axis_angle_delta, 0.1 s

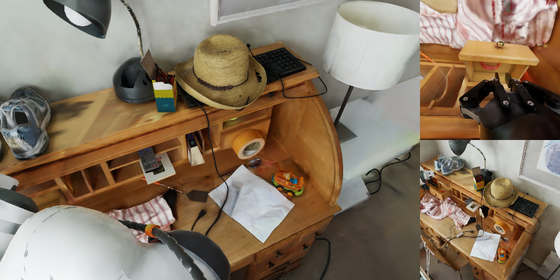R 628 482 276, 42 9 -90, -20 98 1, 23. Camera 117 89 993, 64 -21 -74, -32 -95 -1

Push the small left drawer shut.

position: -0.9 -0.9 0.1; rotation: -0.71 0.69 0.12 0.5; gripper: 2.2
